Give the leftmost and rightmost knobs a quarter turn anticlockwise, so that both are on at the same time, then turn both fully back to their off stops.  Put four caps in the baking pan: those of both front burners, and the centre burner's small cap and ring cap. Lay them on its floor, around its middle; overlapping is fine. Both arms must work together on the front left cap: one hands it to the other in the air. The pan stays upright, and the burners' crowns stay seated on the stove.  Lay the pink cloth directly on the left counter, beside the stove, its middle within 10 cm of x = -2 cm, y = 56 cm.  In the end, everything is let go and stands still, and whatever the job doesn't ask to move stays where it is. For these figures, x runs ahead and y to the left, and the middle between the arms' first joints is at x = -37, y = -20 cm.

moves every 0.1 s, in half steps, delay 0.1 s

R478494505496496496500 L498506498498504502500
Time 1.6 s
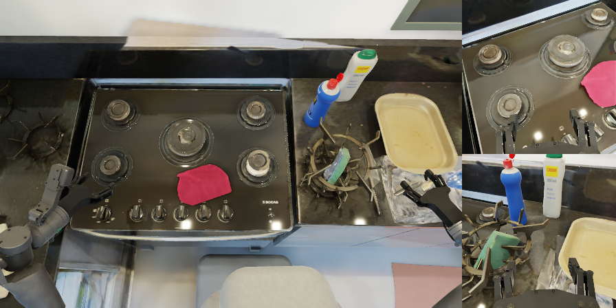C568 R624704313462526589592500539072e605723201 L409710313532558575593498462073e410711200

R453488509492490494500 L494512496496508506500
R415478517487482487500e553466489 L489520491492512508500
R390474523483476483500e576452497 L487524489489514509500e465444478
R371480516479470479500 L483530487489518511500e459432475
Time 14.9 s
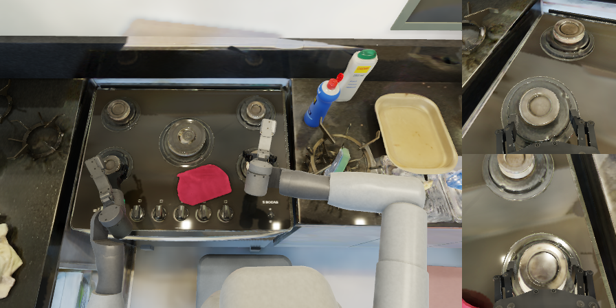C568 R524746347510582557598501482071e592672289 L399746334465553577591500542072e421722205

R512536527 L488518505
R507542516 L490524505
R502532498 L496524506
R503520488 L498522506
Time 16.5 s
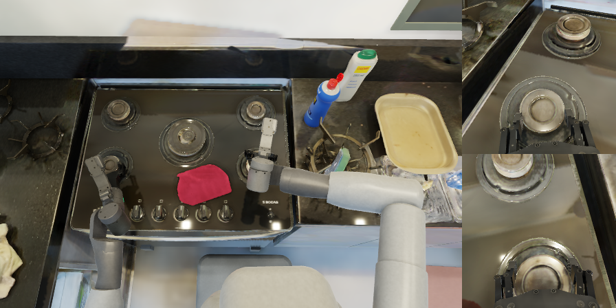C568 R526746348510583556598500482069e593672289 L396750336465553577591500542059e420722207

R498444506 L500432502502500500460
R500468504 L500432504
R500484504 L500446504
R500494502 L500470504
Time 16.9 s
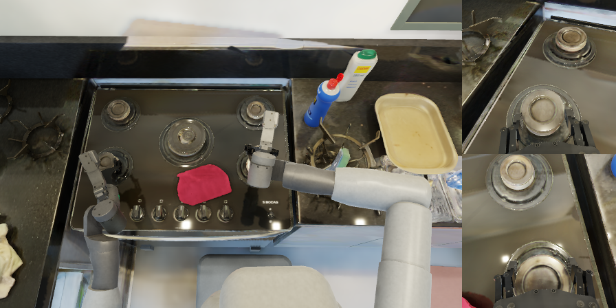C568 R525740349510582556598500482069e594669289 L397740336465553577591500542059e419722208

R500494502 L500484504
R500494502 L500494500
R500494502 L500496500
R500496502
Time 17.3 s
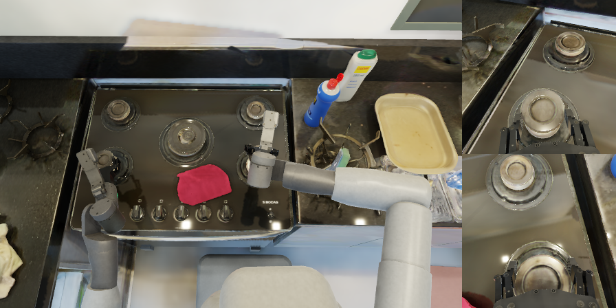C568 R525740349510582556598500482069e594668289 L396738336464553577591500542059e419722209

hold
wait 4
R502472496500492500490 L508490498500506500490
R505446490502484500490 L514480497500512500490
R507406486504472500490 L522466495500520500490
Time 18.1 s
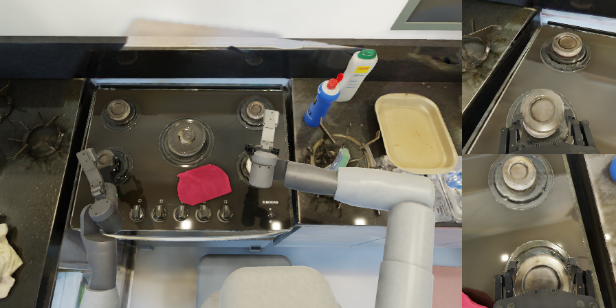C568 R526735348507582557599500488069e598665287 L398736336468553579593499538059e418721208

R507384480504462500490 L531458492500526502490
R519366483506454502490 L535456490500530502490
R531368482506450502490 L537462490500534502490
R569390490506472500490 L543468491500534502490e454442473
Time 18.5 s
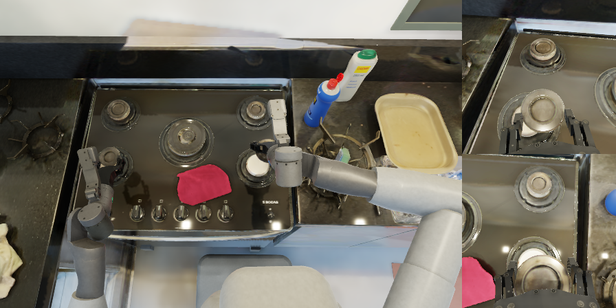C568 R529711344488581557598500520069e613656280 L406728335487552584599499516059e411714204

R598410496506492500490 L551474489500534502490e457444477
R620448503504506500490 L565480488500536502490
R632476508504514502490 L573482488500534502490
R636498508502516502490 L579486491500534502490
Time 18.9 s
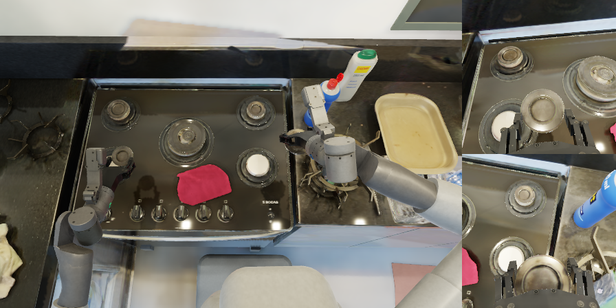C568 R552698344488579561598499520069e629654265 L420723333508552585600499491059e404705201

R638502510502516502490 L579488491500534500490
R638506510502518500490 L575492491500536500490
R640506510502518500490 L573492492500536502490
R640508510500516502490 L569494492500534502490
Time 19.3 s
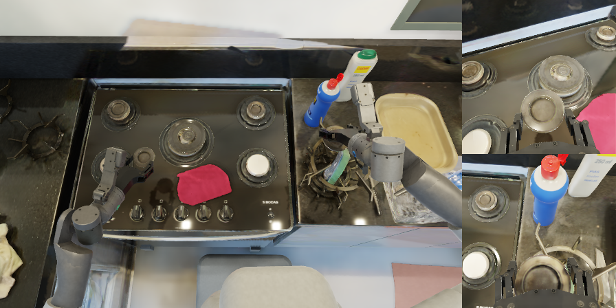C568 R579698346495577564600499509069e639657249 L436720331530552580594499465059e400698202

R641508513500518502490 L569494492500534500490
R641506513502518500490 L569496492500534500490
R640506510502518500490 L570496494500536502490
R642508509502518502490 L570494494500536502490
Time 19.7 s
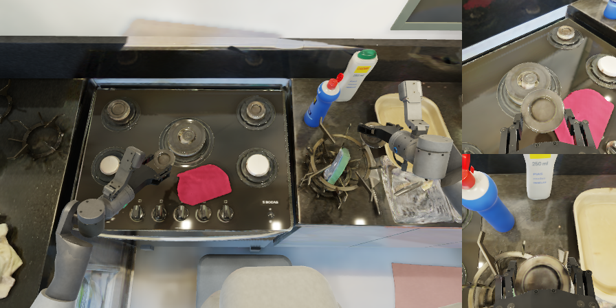C568 R607698349502576565600499498069e643658237 L452719329550552570582499442059e395691208

R640508510502518502490 L568494494500534502490
R639516516500518500490 L571494492500534500490
R635526522500518500490 L571494492500536500490
R626550532498518502490 L568494494500536502490
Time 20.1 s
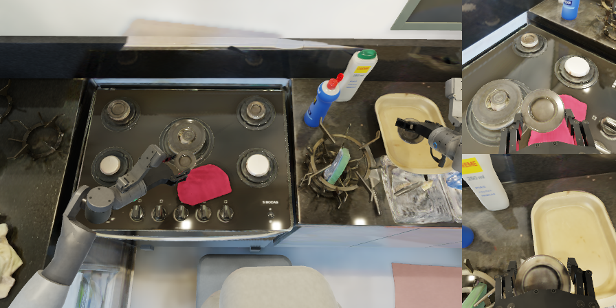C568 R635700353510574566599499486069e644659233 L468717327567551555564498423059e391683218

R618566541494520504490 L564494496502534504490e504512562
R591590554488520505490 L572488496502536502490
R570602562486518505490e472534594 L584480499502540498490
R552616569486516503490e460544606 L584476501502538496490
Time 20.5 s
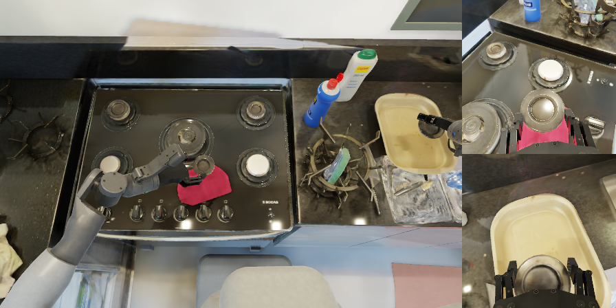C568 R655714364517578561596500473069e640662244 L482717324577553535542499409059e392685231

R538626568486516507490 L576480501502534496490
R530612560486512505490 L576484497502534496490
R527592550488512503490 L574488496502536498490
R518566529494508502490 L572488496502534500490
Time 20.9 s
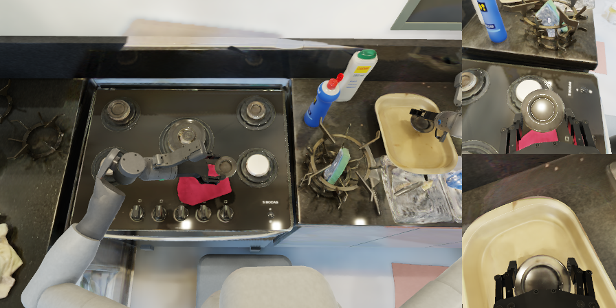C568 R663735377519583552593501464069e631668262 L497714322585552514517499401059e400694246

R507550512 L570486498502532500490
R506538500 L558490498500528500490
R498536498 L548492501500522498490
R496524500 L526496504500510500490
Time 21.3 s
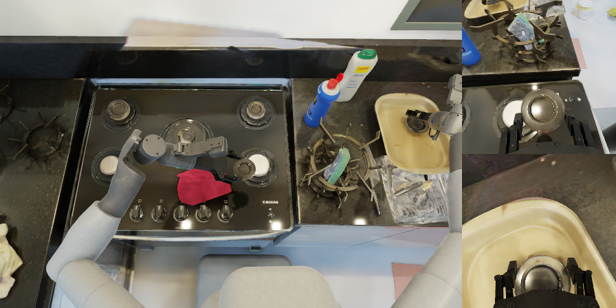C568 R664742378520583552593501463069e625671269 L508712321586551497497500400059e407696257

R496514498 L510498503e501492510
R498506500
R498506498
R498506498
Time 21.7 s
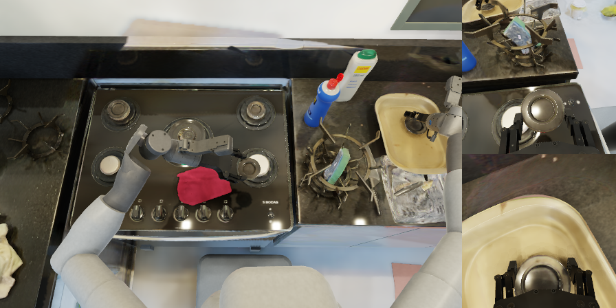C568 R664743378520583551593501463069e624672270 L510712321586552496496499400059e409696260

R498506500
hold
hold
hold
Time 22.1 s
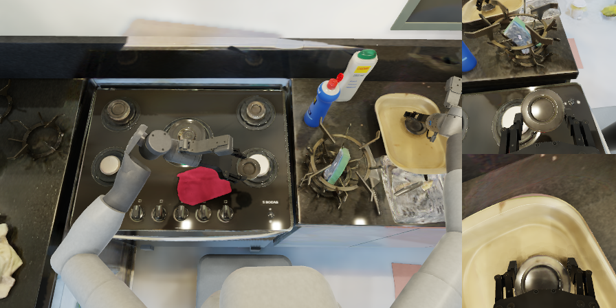C568 R664743378520584551593500463069e624672270 L510712321586552496496500400059e409696260

hold
R498500500498500500514
hold
hold
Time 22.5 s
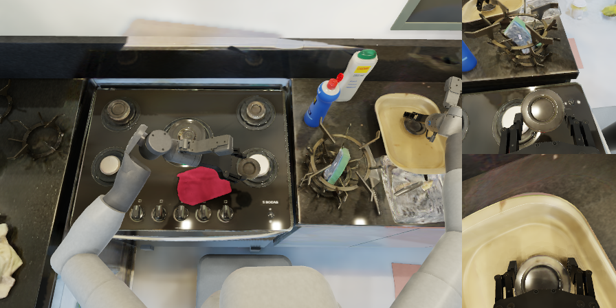C568 R663744378520584550593500463071e624672270 L510712321586552496496500400059e409696260

hold
hold
hold
R500480502502498500500
R500462506504496498500
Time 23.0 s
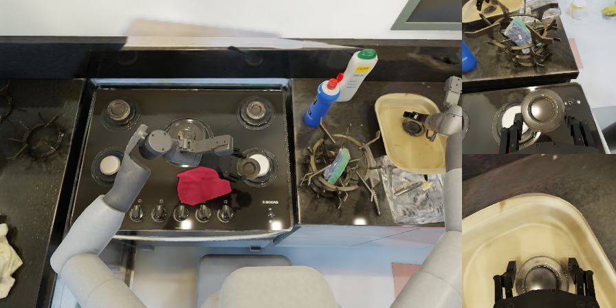C568 R663743378520584551593500464071e626671268 L510712321586552496496500400059e409696260

R487434485506494498500
R470420464506492498500
R455406445510490497500
R442402438512488497500
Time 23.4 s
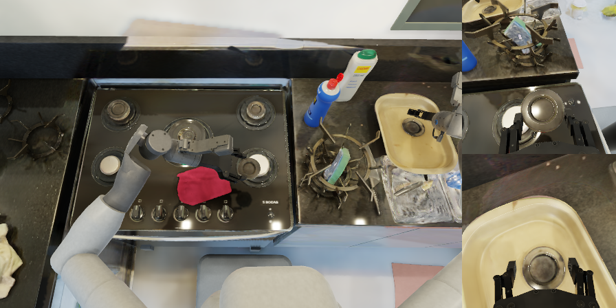C568 R658728372519581555595500468071e634667257 L510712321586552496496500400059e409696260

R434402434512486497500
R432402434510486497500
R420414435510484497500
R412422437512484497500
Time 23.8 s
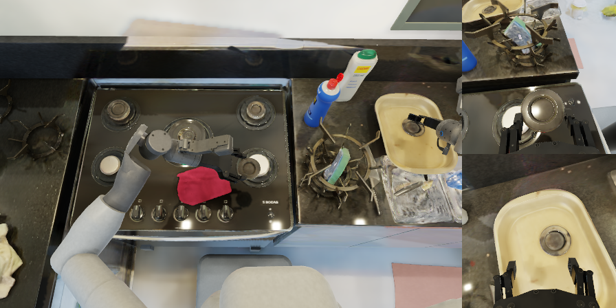C568 R644710359515577563597500477071e643663238 L510712321586552496496500400059e409696260

R405442444510470499500
R405454452510454503500
R401472454508450504500
R396480456508450502500
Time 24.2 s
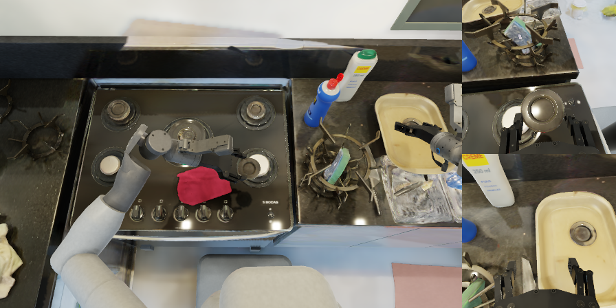C568 R624701349495572569600502505071e645660226 L510712321586552496496500400059e409696260

R386490459506450502500
R384494463506450502500
R382498465508450502500
R382502463506450504500
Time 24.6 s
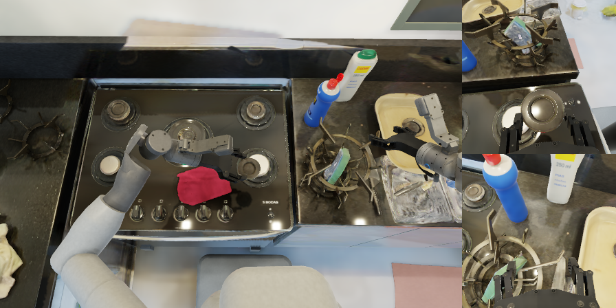C568 R599698342468568566591502542071e645660222 L510712321586552496496500400059e409696260

R382504461504450504500
R380502463506448502500
R376506462506448502500
R372508462506450504500
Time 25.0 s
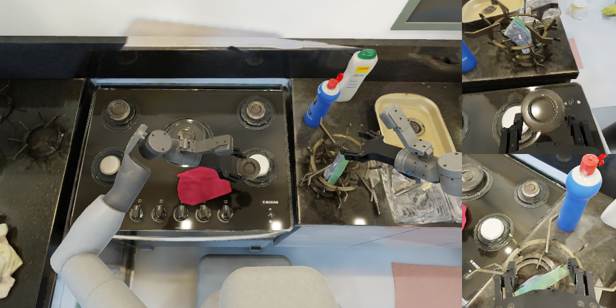C568 R575698334445564553570501572071e645661227 L510712321586552496496500400059e409696260

R372514462506450504500
R376520464504448504500e486542567
R378530467502448506500e479556581
R374538468499450510500
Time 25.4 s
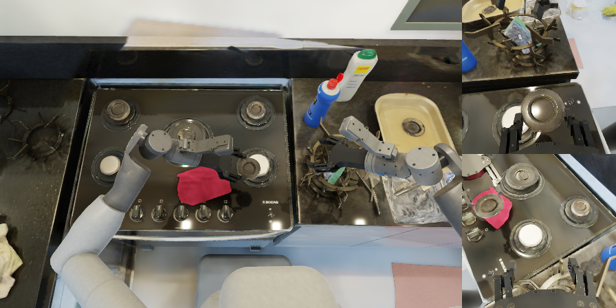C568 R550701328427561532539499592071e642666239 L510712321586552496496500400059e409696260

R378546469500452508500
R383544473500454508500
R411536479500466506500
R435528486500476504500e463538548
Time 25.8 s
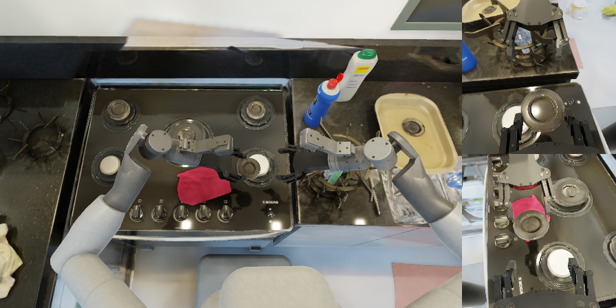C568 R528709322418557508509499600071e635674254 L510712321586552496496500400059e409696260

R468514494500488502500e479526523
R486504497
hold
hold
